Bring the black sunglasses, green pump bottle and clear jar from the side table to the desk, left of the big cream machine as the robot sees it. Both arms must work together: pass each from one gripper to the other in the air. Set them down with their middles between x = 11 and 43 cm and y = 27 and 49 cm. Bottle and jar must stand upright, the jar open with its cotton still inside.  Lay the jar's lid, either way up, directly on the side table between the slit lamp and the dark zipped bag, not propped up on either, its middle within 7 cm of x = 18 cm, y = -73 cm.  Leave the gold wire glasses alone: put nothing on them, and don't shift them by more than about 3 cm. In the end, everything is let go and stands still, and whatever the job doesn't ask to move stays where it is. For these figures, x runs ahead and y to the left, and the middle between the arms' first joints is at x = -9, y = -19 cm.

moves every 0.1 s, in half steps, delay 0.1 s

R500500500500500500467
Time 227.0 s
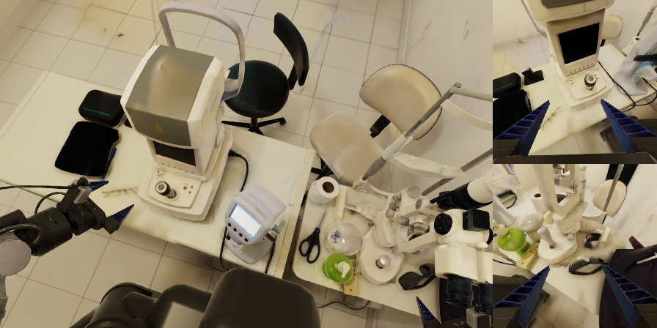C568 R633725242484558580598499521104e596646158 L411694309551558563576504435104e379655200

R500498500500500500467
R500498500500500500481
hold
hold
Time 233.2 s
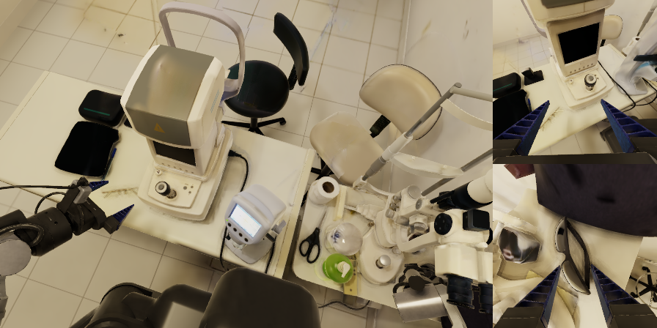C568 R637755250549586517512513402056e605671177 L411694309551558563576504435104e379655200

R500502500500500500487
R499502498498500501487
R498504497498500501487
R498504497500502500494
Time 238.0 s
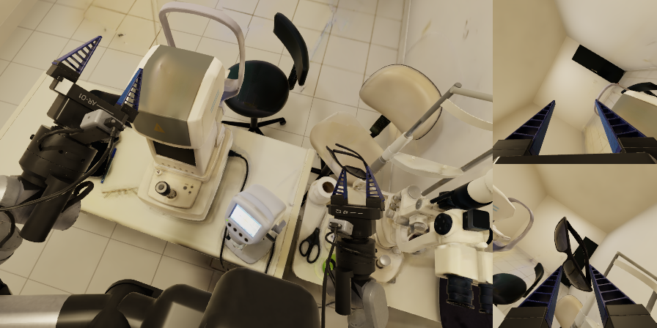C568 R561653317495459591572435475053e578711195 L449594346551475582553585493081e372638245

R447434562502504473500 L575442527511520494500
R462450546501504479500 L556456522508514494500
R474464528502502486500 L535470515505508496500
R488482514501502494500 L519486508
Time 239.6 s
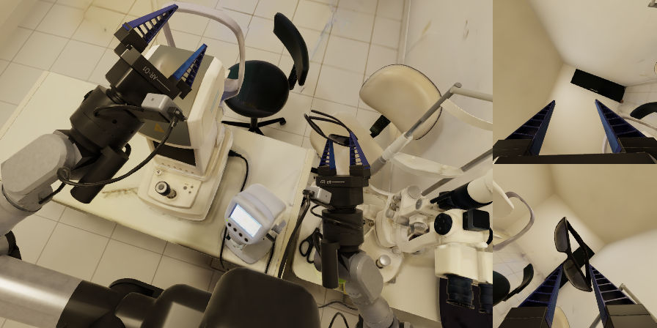C568 R552643328491460591560425473053e586706217 L488592346578478559528596499081e384625265

L695634439537542575500e580438562
L667656433534540575500e584440551
L623660440529536569500e580450539
L579634452526530556500e565464527
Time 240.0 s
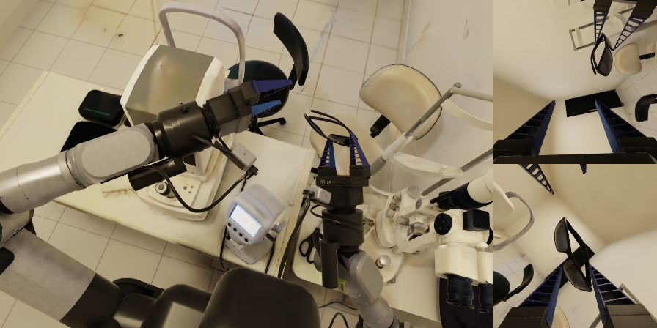C568 R552642328491460591560425473053e586706217 L524623332594515531477594524081e398614276

L540582476516518533500e540480514
L514530492504506512500e515492506
L503504500
hold
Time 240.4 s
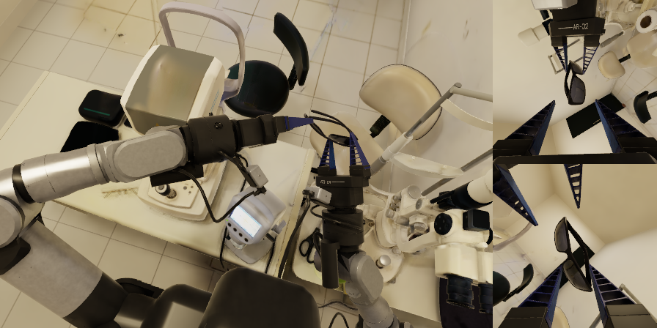C568 R552642328491460591560425473053e586706217 L529634329593527525466588532081e405610278

hold
hold
L517502509498498501500e518494506
L553510524491494502500e557482521
L582518532488492502500e588478530
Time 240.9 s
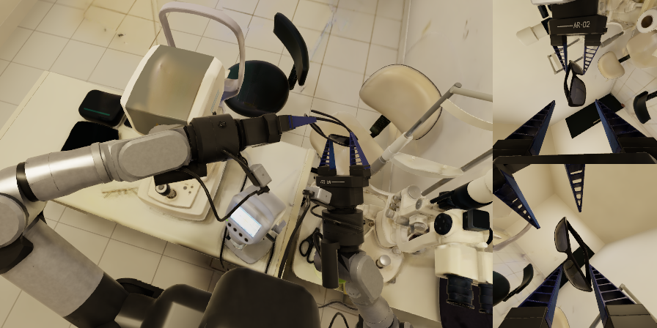C568 R552642328491460591560425473053e586706217 L534634331592528526465589529081e410609280

L568518525491494502500e576486524
L530508512e532496511
L505500506
hold
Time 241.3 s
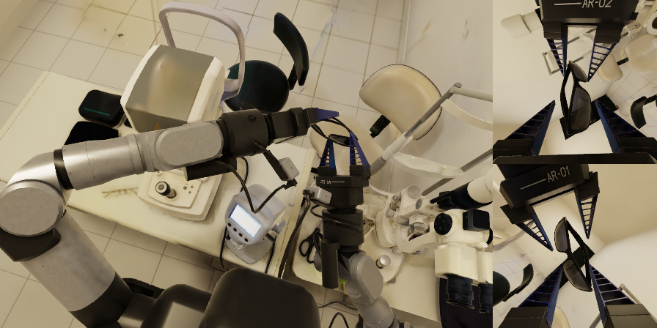C568 R552642328491460591560425473053e586706217 L543637334592530527463590525081e420606283

hold
hold
L500500500500500500494
L500500500500500500494
L500500500500500500487
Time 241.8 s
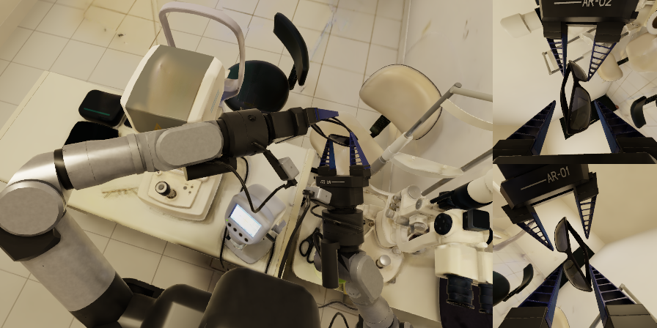C568 R552642328491460591560425473053e586706217 L543637334592530527463590525076e420606283

L500498500500500500487
L500498500500500500487
L500500500500500500487
L500500500500500500487
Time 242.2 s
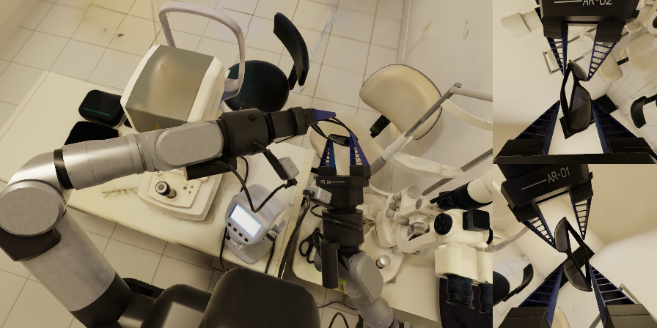C568 R552642328491460591560425473053e586706217 L543637334592530527464590525058e420606283

L500500500500500500487
L500500500500500500494
R500500500499500498540 L500500500500500500494
R500500500499500498540 L500500500500500500494
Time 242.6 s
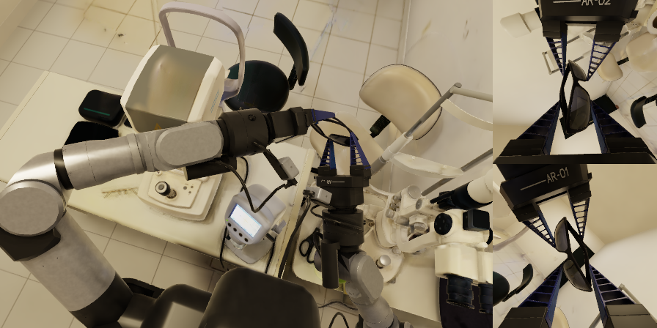C568 R552642328491460591560425473065e586706217 L543637334592530527463590525057e420606283

R500498500500498500538 L500500500500500500504
R500500500500498500518
R503500500500500500506
hold
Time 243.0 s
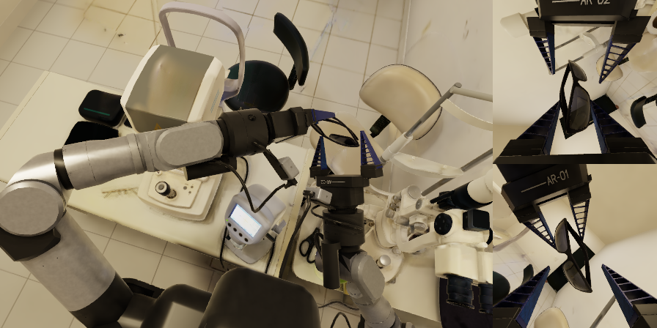C568 R552642328490460591560425473103e587705217 L543637334592530527463590525057e419606283

hold
L488488514500496497500e493498495
L450456553501486492500e472498487
L393414600500474484500e443500474
L339386631498464478500e422508463
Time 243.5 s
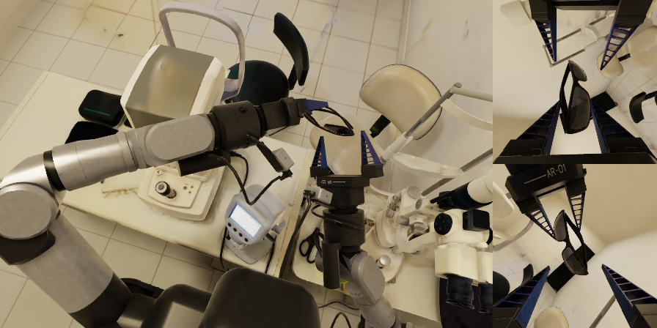C568 R552642328490460591560425473103e587705217 L532628344590525535467592521057e413607280

L287378644493456472500e409520457
L246390641489452467500e404536454
L221422625484452464500e405550455
L220464601479454461500e415562461
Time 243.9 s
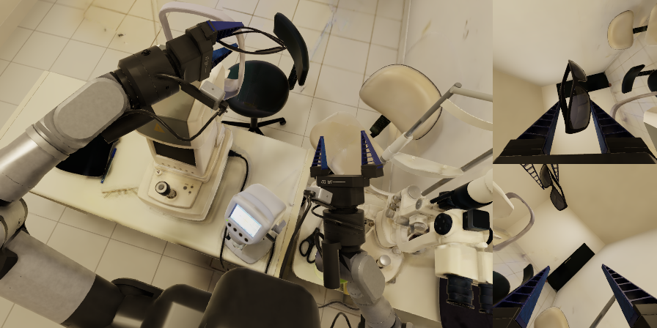C568 R552642328490460591560425473103e587705217 L482606373578510562484599504057e395614271

L239506577474460462500e428568468
L286536553474468467500e446566477
L341544535479476473500e462554484
L410532518488488484500e480532491
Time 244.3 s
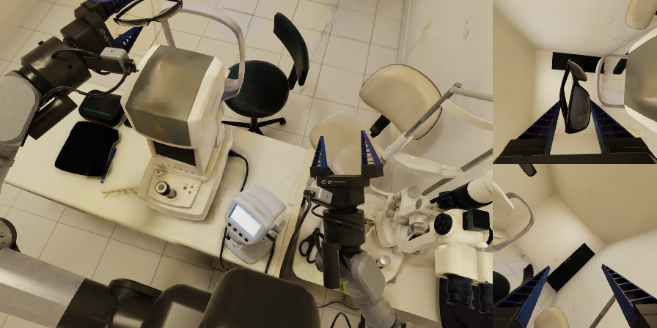C568 R552642328490460591560425473103e587705217 L436611385562505578510598485057e383625266

L465514507495496494500e493510498
L493502501
hold
hold
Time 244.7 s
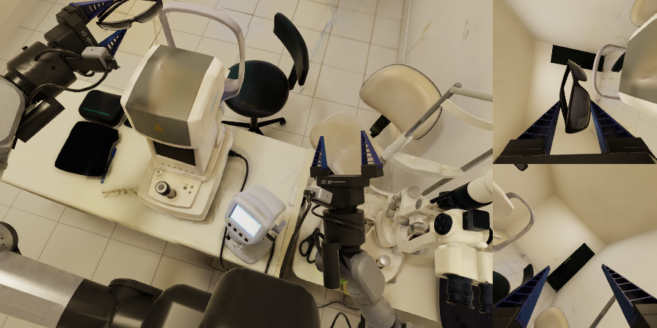C568 R552642328490460591560425473103e587705217 L432613386561506579513598483057e381628265

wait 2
L484506502499496498500e496506498
L443520509495490491500e488520492
L390544516487480480500e479540486
L343580521479472471500e472562481
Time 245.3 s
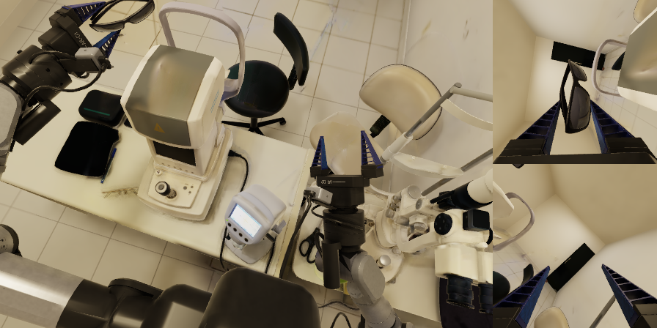C568 R552642328490460591560425473103e587705217 L420618388554506584522595480057e379634264

L319616517476466463500e470580478
L308662510468462457500e474598477
L319706498463462450500e484610480
L348748486459464446500e495620484
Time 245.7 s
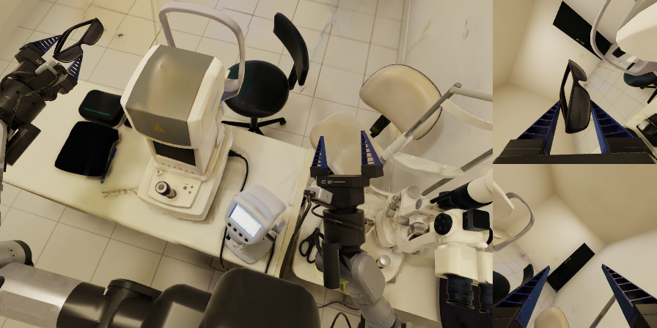C568 R552642328490460591560425473103e587705217 L380651390533512594557577470057e375653259

L391780472454466445500e510624487
L442796462451470445500e524622491
L494788454453476448500e535614495
L536772449454480452500e543602499
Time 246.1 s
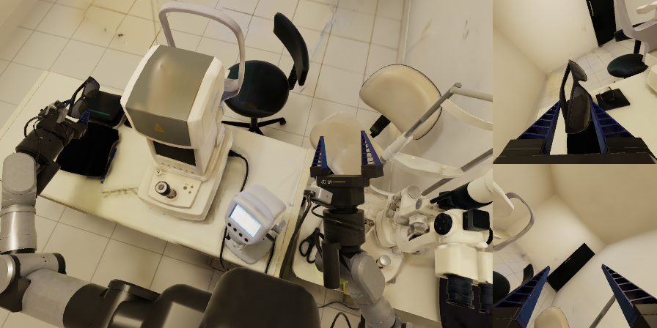C568 R552642328490460591560425473103e587705217 L365712382520535592588535468057e378677257

L566738448459486458500e547588501
L578692450465490466500e545570502
L568638461473494476500e535550503
L547576478486498486500e521526504
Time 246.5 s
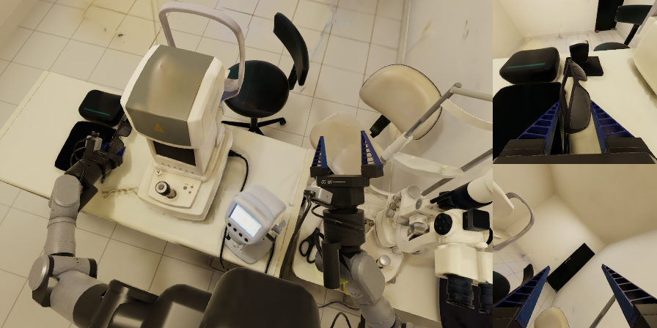C568 R552642328490460591560425473103e587705217 L379755371523553582596503471057e386692257

L518526493496500495500e508508504
L503504500
hold
hold
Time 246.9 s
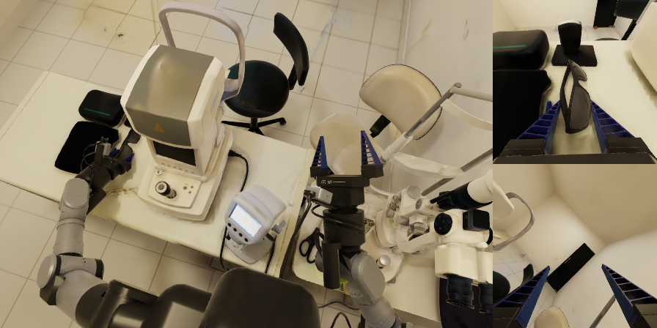C568 R552642328490460591560425473103e587705217 L381758370524554581596501471057e388695257

hold
L501500502500500500514
L500500500500500500514
L500500500500500500510
hold
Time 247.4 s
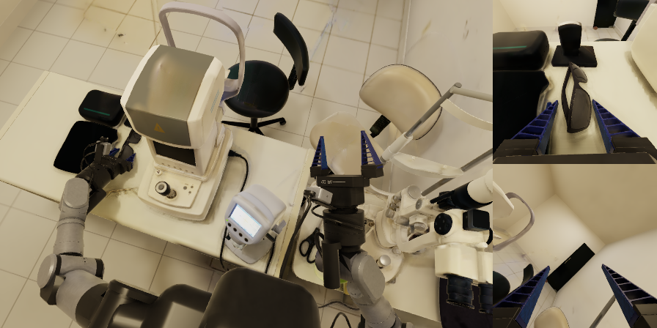C568 R552642328490460591560425473103e587705217 L381758370525553581596501471070e387694256

L498482491
L496464485
L491436476
L491418469
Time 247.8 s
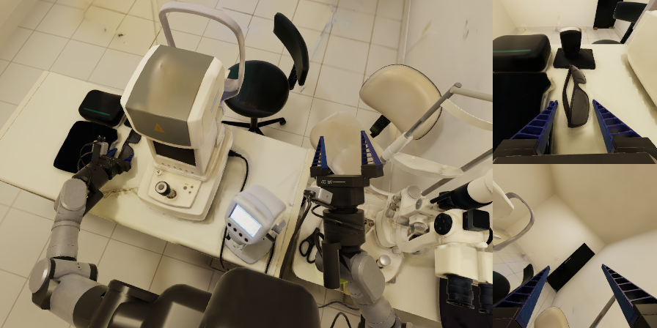C568 R552642328490460591560425473103e587705217 L380751367524554581596499472071e383690252

L493428472
L495448478
L498474488
L499490498
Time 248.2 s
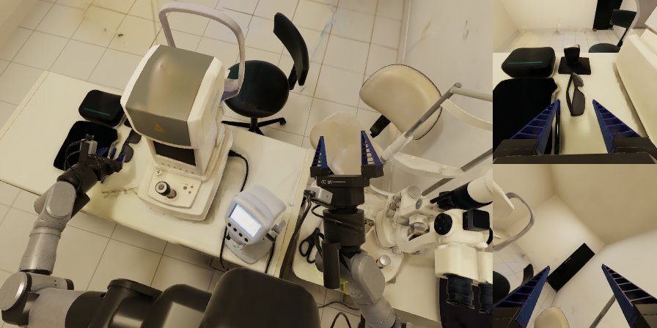C568 R552642328490460591560425473103e587705217 L379739363524553581596500471071e377683245

hold
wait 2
R500506500e496504495
R505520496497498502500e493508482
R511542491493496508500e492514461
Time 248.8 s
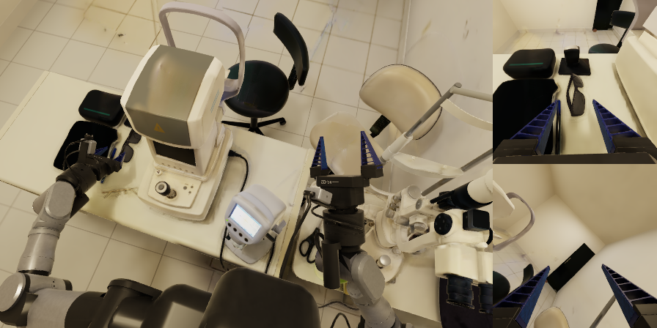C568 R552644328490461591561425475103e586706214 L379739363525553581596500471071e377682245

R518558483492496509500e487518442
R521572475489494512500e482518423
R527582466488494514500e476516406
R529588454488494517500e469510394
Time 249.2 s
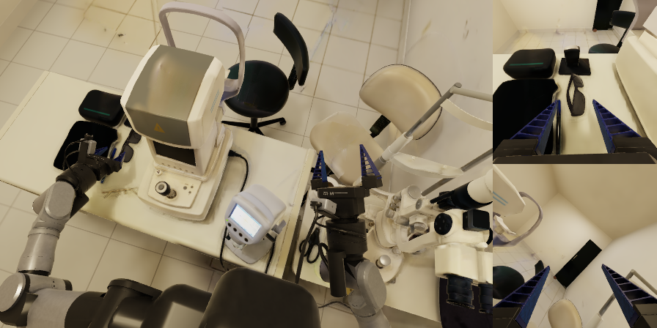C568 R556659323488466594568429483103e582709199 L379739363525553581596501471071e377682245

R531592442487494518500e465500385
R533590433487496518500e459488382
R534584424489498519500e454476381
R534574417489500519500e449466385
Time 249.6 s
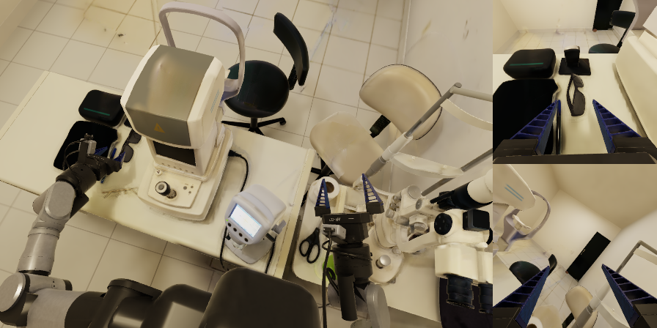C568 R563677309488473596578438492103e574707176 L379739363524553581596501471071e377682245

R530568412488502517500e450454392
R526554410490502516500e447446402
R523542413491502515500e450440415
R519532421493504511500e453440428
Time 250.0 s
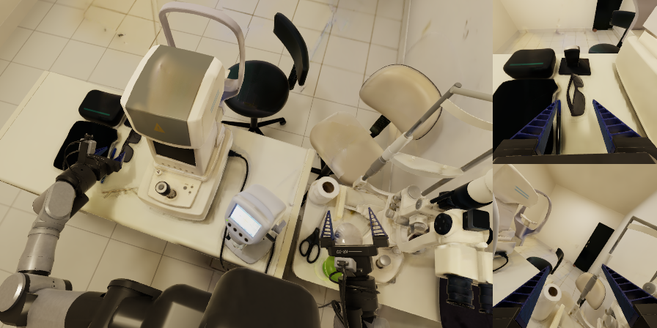C568 R568689291492479597585448496103e564697156 L379739363524553581596501471071e377682245

R514522430493504508500e459444443
R509514441495502507500e465450456
R506508457497502505500e473462470
R504504476e485478484
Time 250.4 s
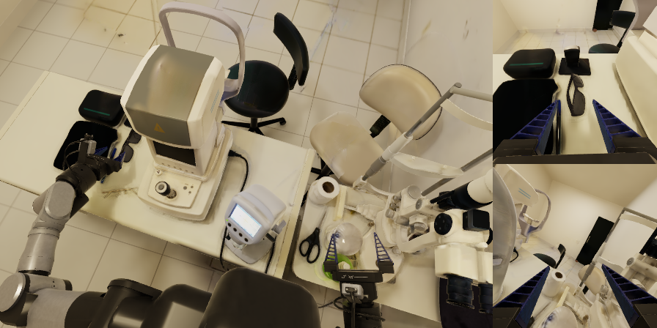C568 R570693278495482598588453496103e557687146 L379739363525553581596501471071e377682245

R501498492e495492494
R500496497
hold
hold
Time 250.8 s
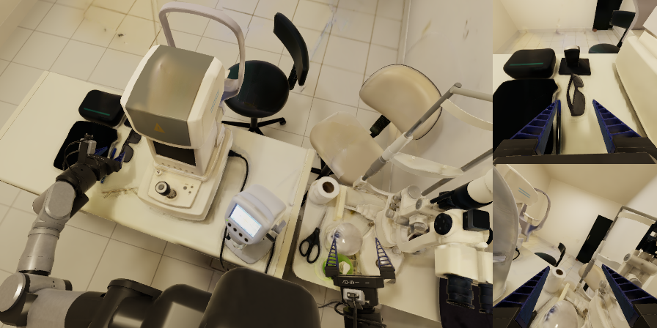C568 R571693277495483598588453496103e555685144 L379739363525553581596501471071e377682245

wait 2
R503524488495502509500e488494494
R509590450485512532500e451474480
R506658398474526557500e409452470
R491682361470534568500e389434470
